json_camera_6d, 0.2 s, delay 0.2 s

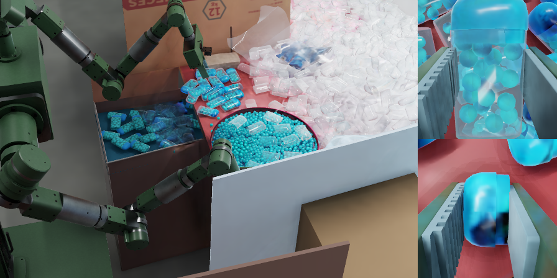R 128 242 1889, 33 77 54, -35 63 -69, 21. L -14 -239 2342, 34 68 65, -3 69 -72, 34. Camera 1461, 0 -74 -67
{"right": {"position": [0.128, 0.242, 1.889], "rotation": [0.877, -0.040, -0.479, -0.349, 0.632, -0.692], "gripper": 0.021}, "left": {"position": [-0.014, -0.239, 2.342], "rotation": [0.942, -0.224, -0.251, -0.026, 0.695, -0.719], "gripper": 0.034}}

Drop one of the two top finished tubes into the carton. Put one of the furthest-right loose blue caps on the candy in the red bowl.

{"right": {"position": [0.128, 0.242, 1.889], "rotation": [0.877, -0.040, -0.479, -0.349, 0.632, -0.692], "gripper": 0.009}, "left": {"position": [-0.033, -0.247, 2.328], "rotation": [0.917, -0.270, -0.294, -0.012, 0.717, -0.697], "gripper": 0.010}}
